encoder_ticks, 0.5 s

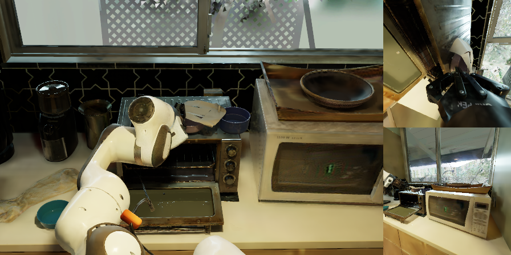R joints -49 -70 66 -141 56 146 94, 525 176 305, 77 -22 -60, 58 -16 80, 6. Camera -647 63 1041, 84 6 -53, 8 -100 1
1491,1251,2801,447,2683,3709,3118,6

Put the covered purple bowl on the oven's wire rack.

1631,1204,2704,373,2662,3646,3075,0
